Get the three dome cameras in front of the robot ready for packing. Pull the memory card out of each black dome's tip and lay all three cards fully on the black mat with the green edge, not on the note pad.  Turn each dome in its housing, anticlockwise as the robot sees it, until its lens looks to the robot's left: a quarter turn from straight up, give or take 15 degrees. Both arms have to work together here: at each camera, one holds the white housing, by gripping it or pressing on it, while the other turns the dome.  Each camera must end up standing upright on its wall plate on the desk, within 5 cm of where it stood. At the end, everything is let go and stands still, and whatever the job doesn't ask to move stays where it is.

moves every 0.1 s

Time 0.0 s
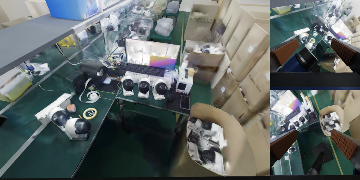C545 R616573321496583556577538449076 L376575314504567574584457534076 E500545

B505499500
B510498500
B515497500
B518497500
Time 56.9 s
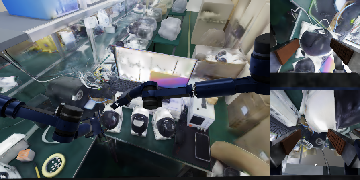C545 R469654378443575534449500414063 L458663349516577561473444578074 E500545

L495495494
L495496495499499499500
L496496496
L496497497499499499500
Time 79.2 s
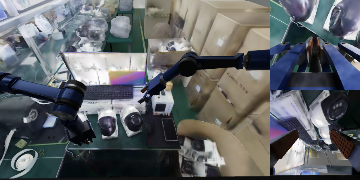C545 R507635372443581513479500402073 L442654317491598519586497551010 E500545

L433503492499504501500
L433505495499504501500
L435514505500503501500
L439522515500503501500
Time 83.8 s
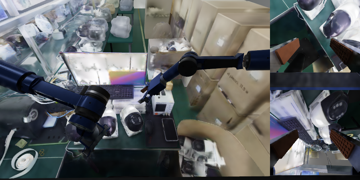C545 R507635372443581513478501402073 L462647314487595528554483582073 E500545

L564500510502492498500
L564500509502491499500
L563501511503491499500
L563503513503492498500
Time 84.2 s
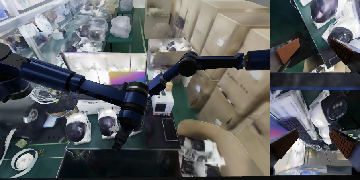C545 R507635372443581513478501402073 L488647320485594530542479588073 E500545

L557511523502491498500
L551518531502490499500
R489512500 L540523536502490499500
R478523500 L534527538502491498500
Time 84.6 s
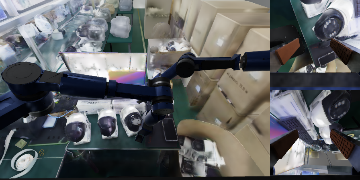C545 R504638373443581513478501402073 L508655335483594531528475592073 E500545

R484517497 L517517522501495499500
R495505498 L504506502
hold
hold
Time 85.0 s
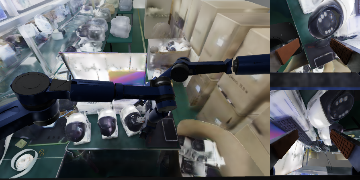C545 R501641371444582512479500402073 L511658338483594531526474593073 E500545

hold
R492507500501493500500
R485513499501485501500
R481515497500484502500 L502504506
R480514498499484503500 L503507511501498500500
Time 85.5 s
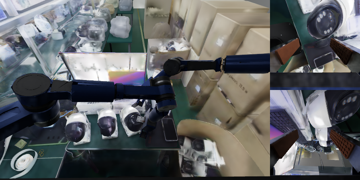C545 R496646372441580502499502400073 L511659340482593531525474593073 E500545

R480515498499484503500 L503509512
R480515498500484502500 L504510511500498500500
R488512498500491501495 L503510512500498499500
R495509498499499501495 L503509511501498499500
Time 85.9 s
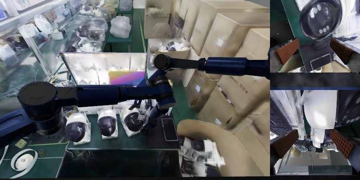C545 R490651371439579491517502401072 L512662346482593531522473594073 E500545

R500509499499500500495 L499508509
R500509500500500500495 L496507507
R499505500500500500495 L493506506
R500502499500500500495 L491505504
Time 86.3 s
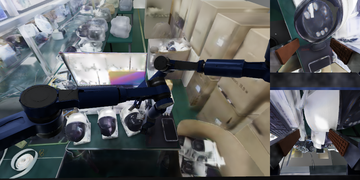C545 R490653372439579492515501401067 L511665348482593532522472594073 E500545

R500500500500500500495 L494503502
R500500500500500500509
R500501500500500500495
R500501500500500500495
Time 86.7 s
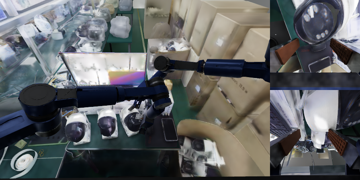C545 R490653372439579491515501401065 L510665348482593532522472594073 E500545

R500501500500500500495 L500500500500500500495
R500500499500499500509 L500500500500499500495
L501500500500500500493
L500500501500500500493
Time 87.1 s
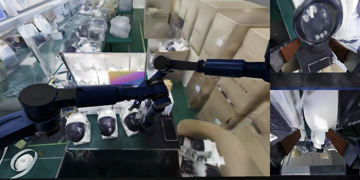C545 R490653372439579491516501401065 L509665349482593532521472594068 E500545

L500500499500500500493
L500500499500500500493
L500500500500500500493
L500500500500500500493
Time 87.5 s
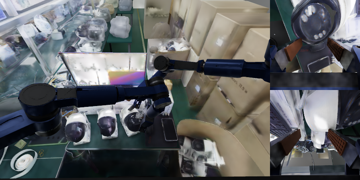C545 R490653372439579491516501401065 L510665350482593533522471593062 E500545

L500500500500500500493
L500501499500500500493
L500501499500499500493
L500501499500499500493
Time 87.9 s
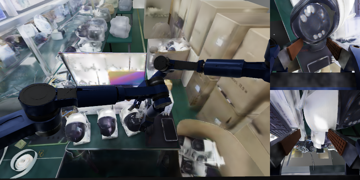C545 R490653372439579491516501401065 L510665350482593533522471593059 E500545

L500501499499500500495
L500500499499500500506
L499500499503498501500
L499499500507496501500
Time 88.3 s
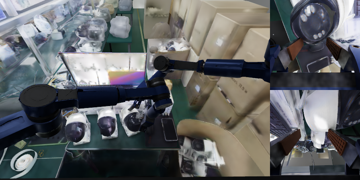C545 R490653371439579491515501401065 L510665350481592535520469593058 E500545

L499499499508496501500
L498499498507496501500
L498499498507496500500
L498498499507496499500
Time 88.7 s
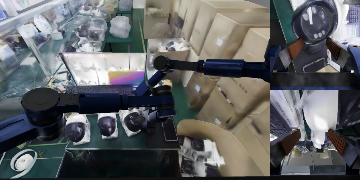C545 R490653371439579491515501401065 L509664350478587544515458590057 E500545

L498499498506496499500
L498499498506495499500
L498499499506495498500
L497499498506495498500
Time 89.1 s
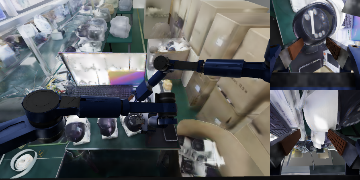C545 R490653371439579491515501401065 L508663350477583551508450586057 E500545

L497499498506495499500
L498499498506494498500
L497500498505494498500
L497500498505495498500
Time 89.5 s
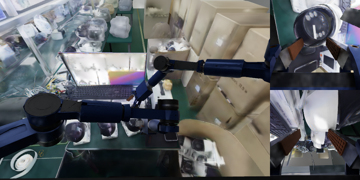C545 R490653371439579491516501401065 L507662349474579556500442582057 E500545

L497500498505495497500
L497500498505494497500
L497500498504494497500
L497500498504494496500
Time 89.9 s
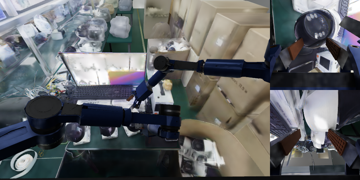C545 R490653371439579491516501401065 L506662349473576559490437577057 E500545

L497500498504494496500
L497501498504495496500
L497501498504494496500
L497501498503494496500
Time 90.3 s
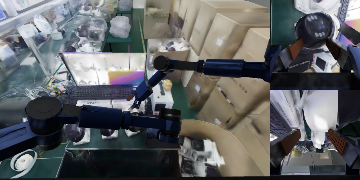C545 R490653372439579491516501401065 L505661349473574562481433571057 E500545

L497501498503494495500
L497501497503494495500
L496501497502495495500
L496501498502495495500
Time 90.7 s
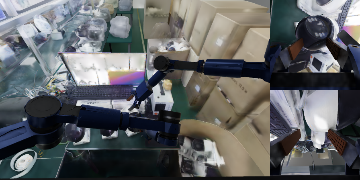C545 R490653372439579491516501401065 L503661348473573563470431566057 E500545

L497501498503494495500
L497502497502494495500
L497502497502494495500
L497501498502494495500
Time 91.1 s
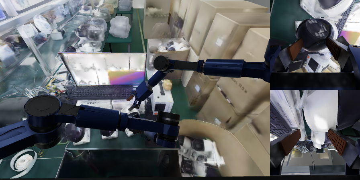C545 R490653372439579491516501401065 L502661347472572564459431560058 E500545

L497501497501495495500 B500499505
L497502497501495495500 B500499506
L497502497501494494500 B500499506
L497502497501494494500
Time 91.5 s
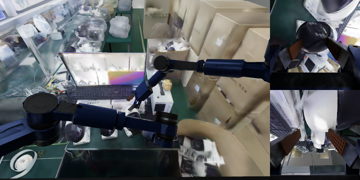C545 R490653372439579491516501401065 L500661347473573563449434554058 E500545

L497502497500495495500
L498501497500495495500
L498501497500495494500
L498502498500495494500
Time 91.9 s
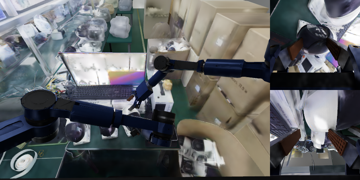C545 R490653372439579491516501401065 L499662346474575561439438550058 E500545

L497502498500495494500
L498501497500495493500
L498502497499495494500
L497502498499496494500
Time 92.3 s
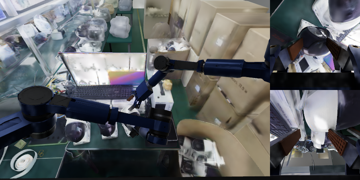C545 R490653372439579491516501401065 L498662345477577560430444545058 E500545

L498501498499498496518
L499501499499499499518
L500501500500500500514
hold
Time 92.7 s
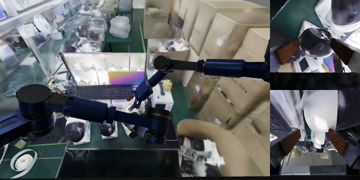C545 R490653372439579491516501401065 L498663344478578558428447545074 E500545

hold
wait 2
L500497496
L499495492500499499500
L500495491
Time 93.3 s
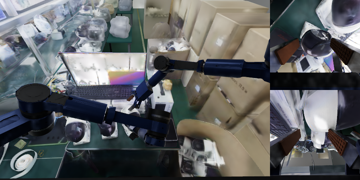C545 R490653372439579491516501401065 L498662341479579558427448545074 E500545

L499496493500499499500
L499497495
L499498496499499499500
L500499498
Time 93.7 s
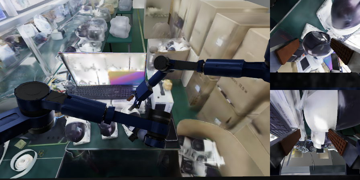C545 R490653372439579491516501401065 L498661339479579557426449544074 E500545

L500499500
hold
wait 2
R503489500501500500514 L495491485498508505500
R505477500501500500510 L491481471496516510500
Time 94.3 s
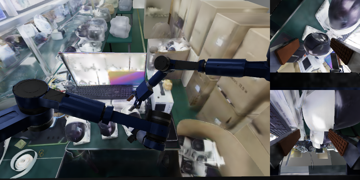C545 R490651370439579491517502401069 L497658334480580557432447551074 E500545

R512470498500501500508 L485479470495518511500
R518467495 L480481475495519512500
R523467493 L473487482495519512500
R525467493 L467492487494518512500
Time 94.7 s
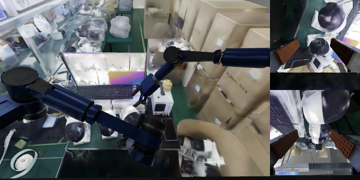C545 R498638368439579491516502401074 L487651324481581556460442571074 E500545

R521472494 L461495493494518512500
R517478496 L458497496494518512500
R512485497 L455499497494518512500
R507491499 L454500497495518511500
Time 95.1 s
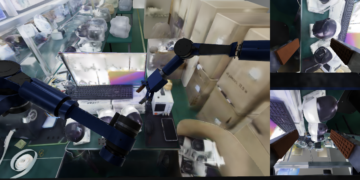C545 R504630366439579492516502401074 L469650322482583553493445583074 E500545

R503496499 L454500497495518512500
L454500497494518512500
L454500497494518512500
L454499497495518512500
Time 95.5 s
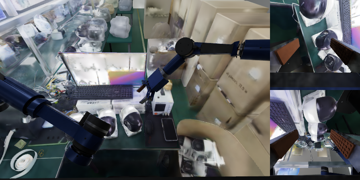C545 R505629366439579492516502401074 L450650320482584552527454584074 E500545

L454499497494517512500
L454500497494517512500
L456500497495517511500
L457500497495516511500
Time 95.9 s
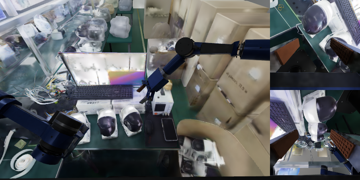C545 R505629366439579492516502401074 L432649318481585550557468576074 E500545

L464500498496513509500
L471499498497510507500
L481500498498506505500
L489500499499503503500
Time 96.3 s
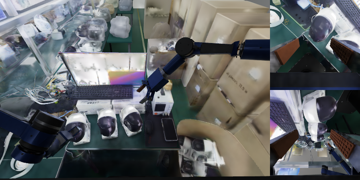C545 R505629366439579492516502401074 L421649318479585549569477569074 E500545

L495500500
hold
hold
hold
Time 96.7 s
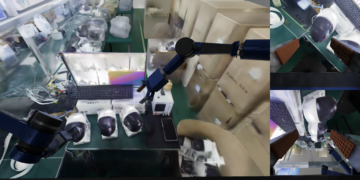C545 R505629366439579492516502401074 L421649317479585549569478569074 E500545

hold
hold
hold
hold
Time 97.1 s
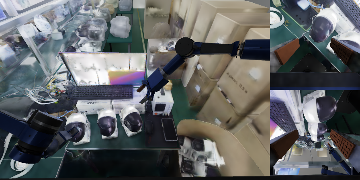C545 R505629366439579492516502401074 L421649317479585549569478568074 E500545

hold
hold
hold
hold
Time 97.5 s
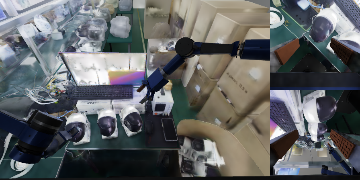C545 R505629366439579492516502401074 L421649317479585549569478568074 E500545

hold
hold
hold
hold
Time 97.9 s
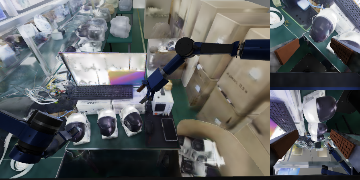C545 R505629366439579492516502401074 L421649317479585549569478568074 E500545

done
